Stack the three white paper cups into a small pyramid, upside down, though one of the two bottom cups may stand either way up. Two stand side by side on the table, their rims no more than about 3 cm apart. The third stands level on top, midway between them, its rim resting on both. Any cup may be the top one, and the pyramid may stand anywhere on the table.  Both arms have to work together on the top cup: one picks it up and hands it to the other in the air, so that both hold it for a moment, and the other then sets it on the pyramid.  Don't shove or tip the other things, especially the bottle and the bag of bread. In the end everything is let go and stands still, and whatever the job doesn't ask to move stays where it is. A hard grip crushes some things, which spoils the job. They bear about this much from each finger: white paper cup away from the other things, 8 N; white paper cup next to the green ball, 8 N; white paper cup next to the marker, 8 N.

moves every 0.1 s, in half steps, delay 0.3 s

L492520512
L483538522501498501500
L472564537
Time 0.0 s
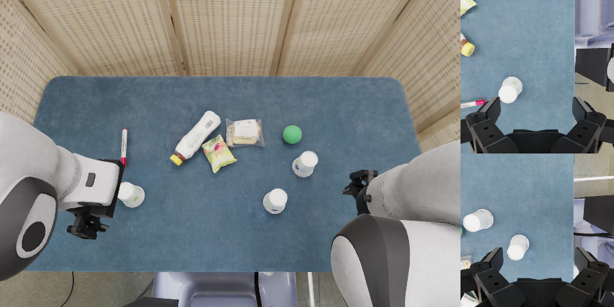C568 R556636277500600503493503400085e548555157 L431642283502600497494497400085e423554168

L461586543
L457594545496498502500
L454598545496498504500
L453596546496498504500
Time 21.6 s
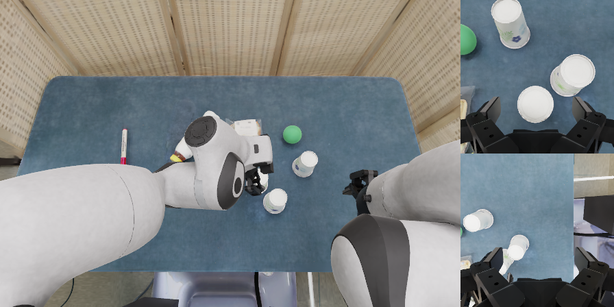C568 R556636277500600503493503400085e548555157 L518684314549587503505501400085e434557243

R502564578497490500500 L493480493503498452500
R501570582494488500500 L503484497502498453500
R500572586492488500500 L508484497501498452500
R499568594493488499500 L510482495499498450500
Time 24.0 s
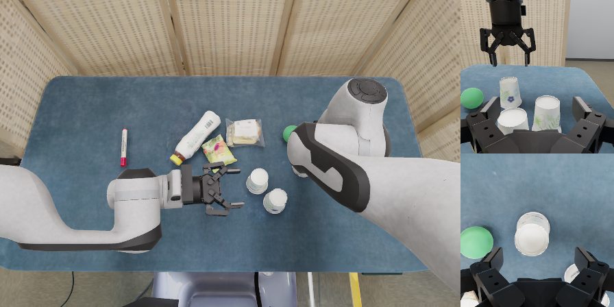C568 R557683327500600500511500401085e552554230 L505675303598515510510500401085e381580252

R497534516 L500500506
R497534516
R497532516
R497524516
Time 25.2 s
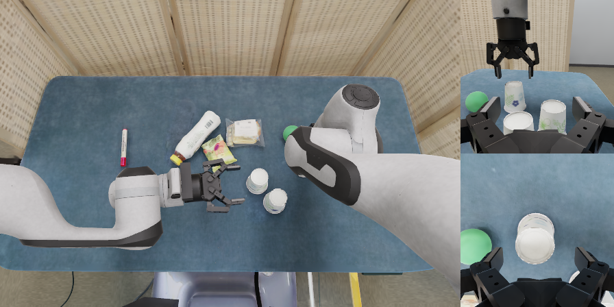C568 R557689328500600500512500401085e552557234 L505675305599512512512499401085e379583253

hold
R500496497
R500496497
R500496497
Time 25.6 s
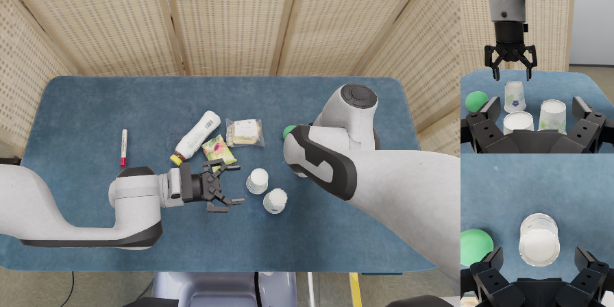C568 R557691330500600500513500401085e552558236 L505675305599512512512499401085e379583253

R500496497
R500496497
R498496496
R498496496
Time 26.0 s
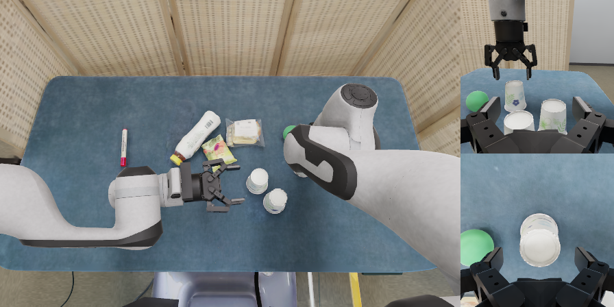C568 R557691330500600500513500401085e552558236 L505675305598513512512500401085e380582253

R500496497
R500496497
R500496497
R500496497
R500496497
R500498494
R500498494
R500500494
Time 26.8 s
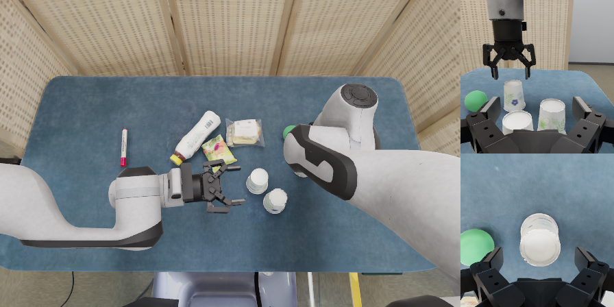C568 R557690330500600501513501401085e552558235 L506675304598513512512500401085e380582253

R500502494
R500502494
R500512494
R500520494
R501524496
R501526501
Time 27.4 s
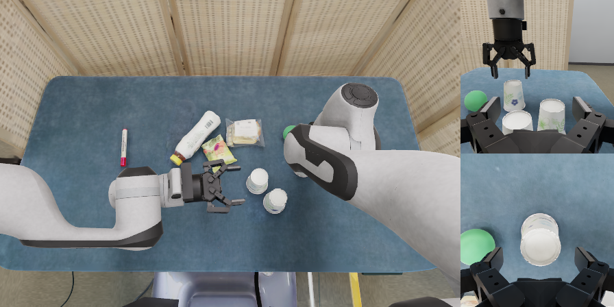C568 R557690330500600500513501401085e551558235 L506675304598513512512499401085e380582253

R502528507
R502532510
R503536511
R503536511
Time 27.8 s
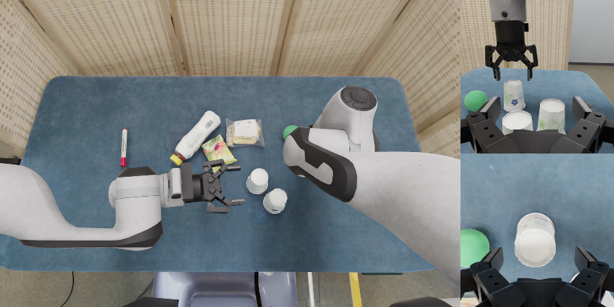C568 R557692328500600499513500401085e552558236 L506675304598513512512499401085e380582253

R503530511
R502524513
R502518513
R502516513
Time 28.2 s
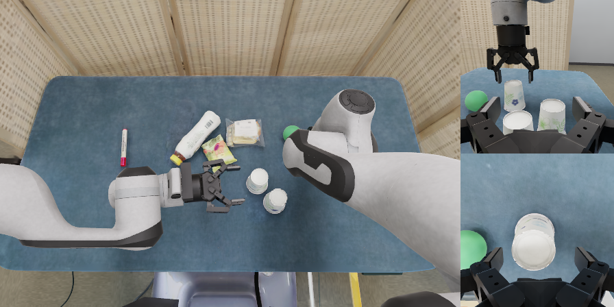C568 R557694328500600499513500401085e552558236 L505675305598513512512499401085e380582253

R502516513
R502516513
R502514510
R502508510
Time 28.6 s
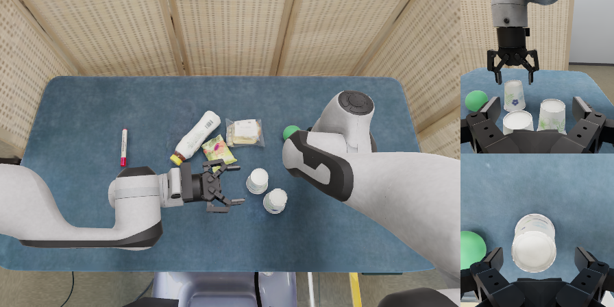C568 R557695328500600500513500401085e552559237 L505675305598513512512499401085e380582253

R502502510
R500496508
R502494507
R501496501
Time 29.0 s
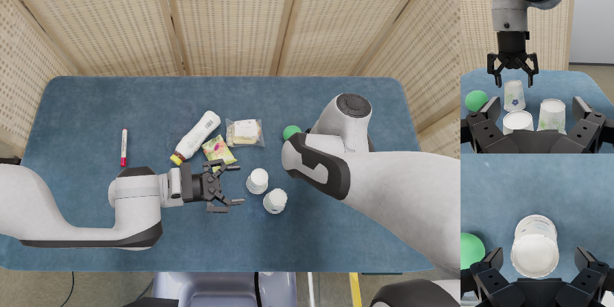C568 R557697328500600500513500401085e552560239 L505675305598513512512499401085e380582253

hold
R501500496
R501500496
R501500496
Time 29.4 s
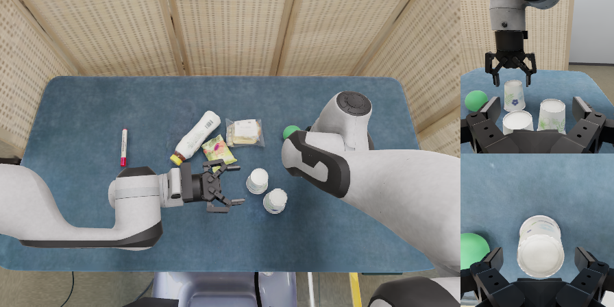C568 R557696330500600501513501401085e552560239 L505675305598513512512499401085e380582253

hold
hold
hold
hold
hold
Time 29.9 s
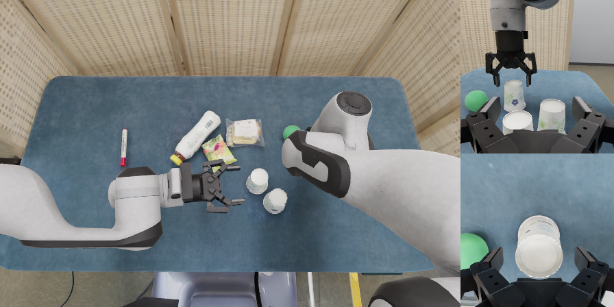C568 R557697329500600500513500401085e552560239 L505675305598513512512499401085e380582253

hold
R499500499500500500471
R499502499500500500471
R499510499500500500473
R499516499500500500488
R499528499
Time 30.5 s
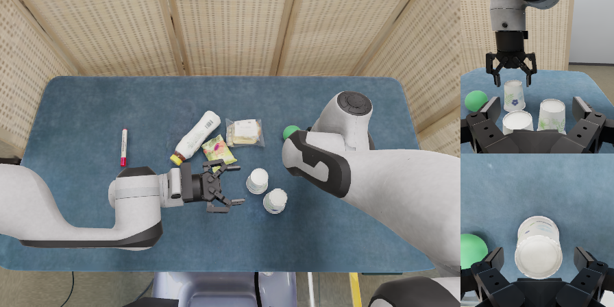C568 R557697329500600500513500401068e552560239 L506675305598513512512499401085e380582253

R499538501
R499534504
R499526504
R499526504
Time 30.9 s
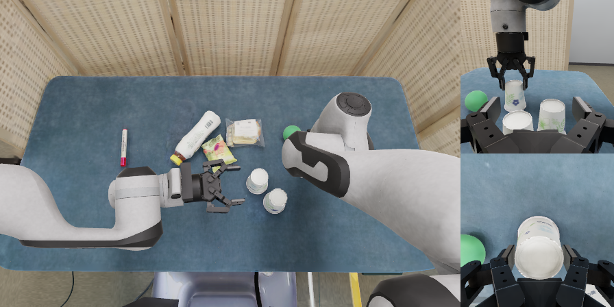C568 R557698329500600499513499401056e552560240 L506675305598513512512499401085e380582253

R499526504
R499526504
R499524504
R499490504
R499456504
R499418504
R497384500
R492360490
R486350482
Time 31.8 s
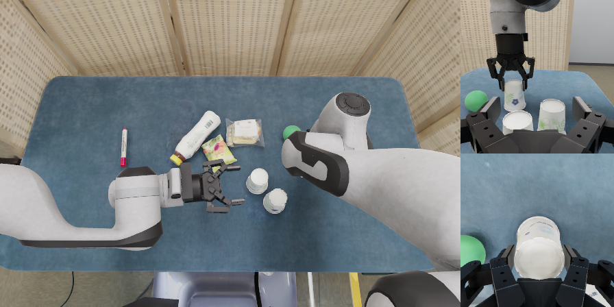C568 R557696330500600499513499401056e552559238 L506675305598513512512499401085e380582253

R477368471
R469392466
R473434470
R482470475
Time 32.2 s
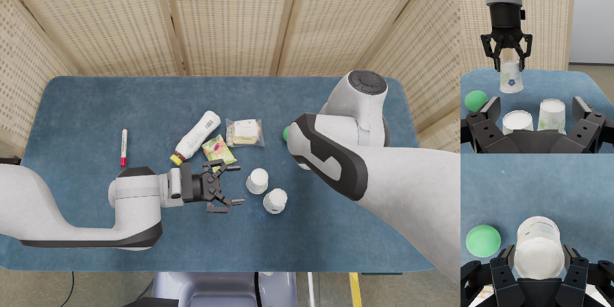C568 R557679330499600499513500401056e551555231 L506675305598513512512499401085e380582253

R490494478
R495506479
R495506479
R495504482
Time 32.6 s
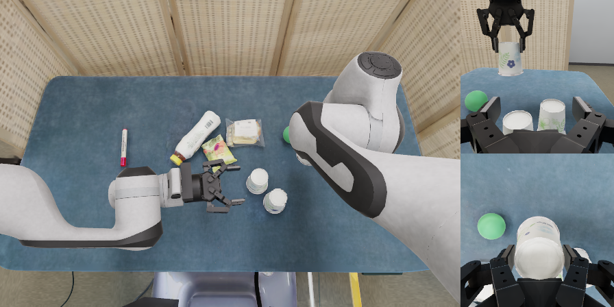C568 R554668329498600500515501401056e551551223 L505675305598513512512499401085e380582252

R495500485
R498496490
R501494496
R504494498
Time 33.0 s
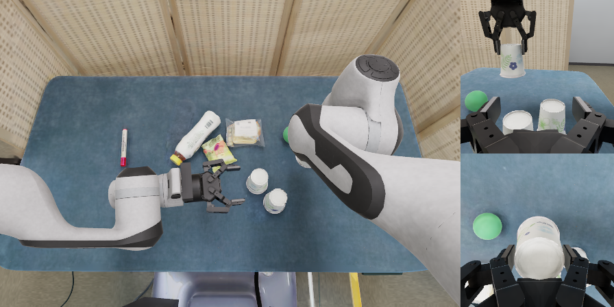C568 R553669327498600499514499401056e551551222 L505675305598513512512499401085e380582252

R508496500
R507500501
R504502501
hold
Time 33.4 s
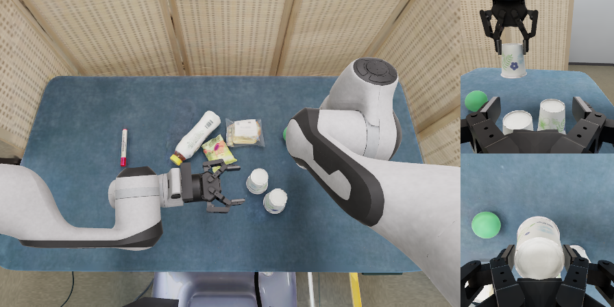C568 R553668326499600500512500401056e550551221 L505675305598513512512500401085e380582252

hold
R497502503
hold
hold
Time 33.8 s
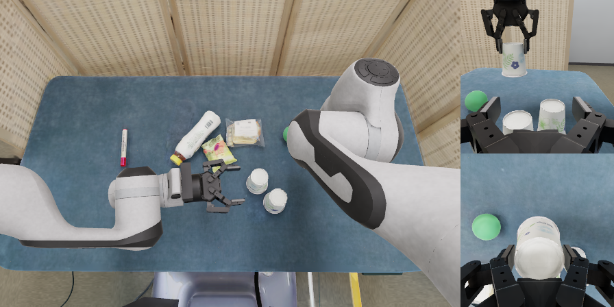C568 R553668326500600500513500401056e550551220 L505675305598513512512500401085e380582252

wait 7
R480504490
R461504475
R437506459
R422506446
R421500439
R422494432
R430490434
R440488438
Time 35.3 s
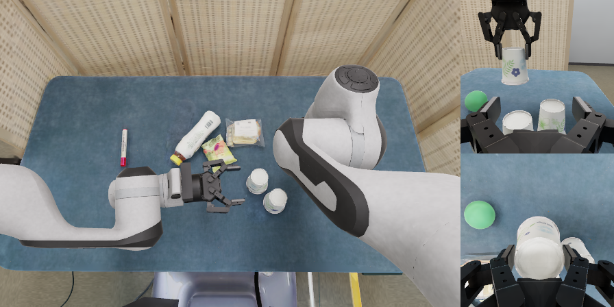C568 R544671323500600499512499401056e549550219 L506675305599513512512499401085e380582253

R452490446
R470490459
R477492466
R479492470
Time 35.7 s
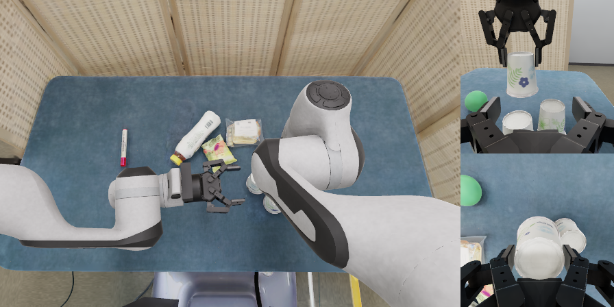C568 R532671315500600499513499401056e547549214 L506675305599513512512499401085e380582253

R479494473
R479494473
R480492474
R483492474
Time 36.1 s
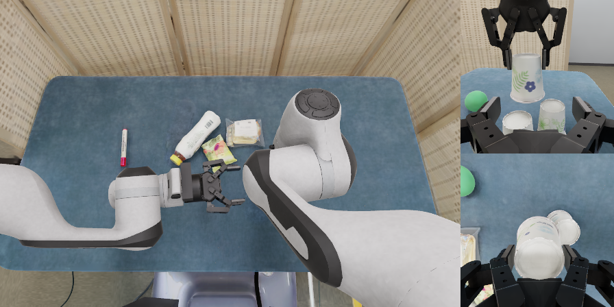C568 R528671312500600499513499401056e546548212 L506675305599513512512499401085e380582253

R483490474
R485490475
R488490478
R492490482
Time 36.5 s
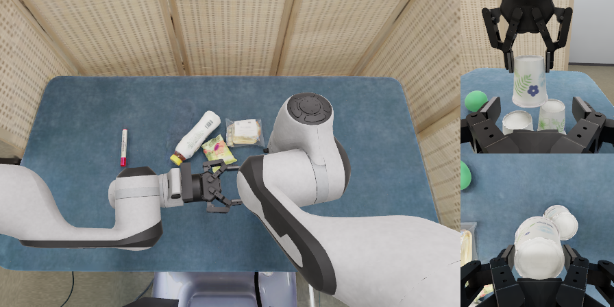C568 R526672310500600499513499401056e546548211 L506675305599513512512499401085e380582253

R496492483
R499492486
R499492486
R499492486
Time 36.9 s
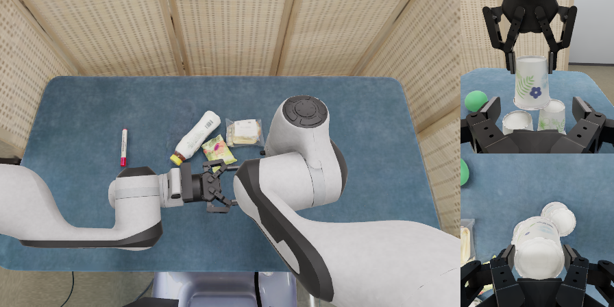C568 R524671309500600500513499401056e546548210 L506675305599513512512499401085e380582253

R498492487
R498492490
R497496494
hold
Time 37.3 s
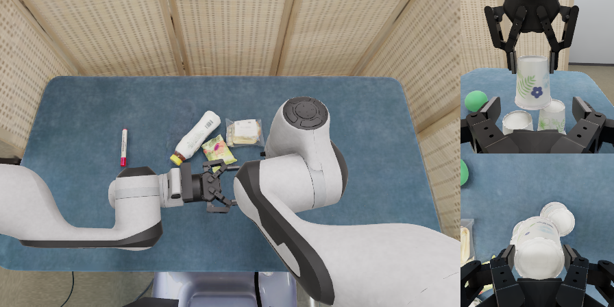C568 R524671308500600500513500401056e546548209 L506675305599513512512499401085e380582253

hold
R499504501
R500502503
R500502503
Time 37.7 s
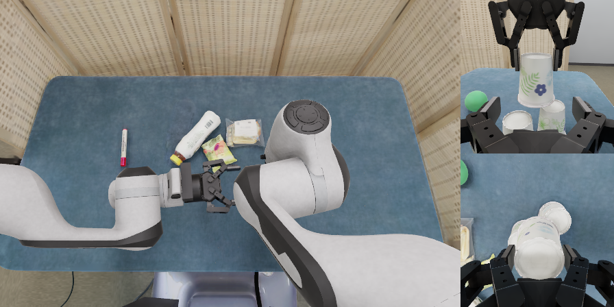C568 R524670307500600501513501401056e546547207 L506675305599513512512499401085e380582253

R502502504
R502502504
R502502504
R502502504
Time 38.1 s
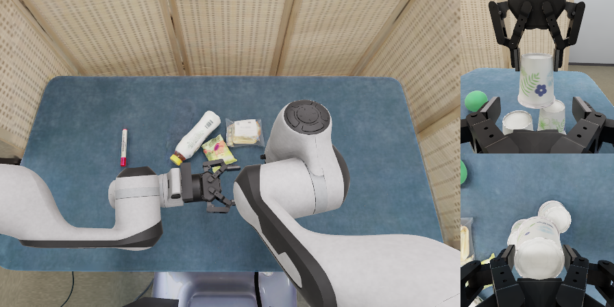C568 R524670307500600501512501401056e546547207 L505675305598513512512499401085e380582253

R500502503
R499502504
R499502504
R499502504
R499502504
R499502504
R499502504
R499502504 L521502503
R499502504 L541504508
R499500504 L571508511
L593510517
L584510520
L582512523
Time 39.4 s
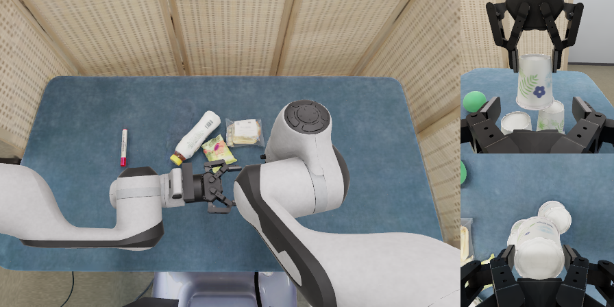C568 R524671307500600500512500401056e546547207 L508675304599513511511499401085e381583255

L571512526503494500500
L562514527503492500500e547520543
L544514523503494500500e538512532
L538516521
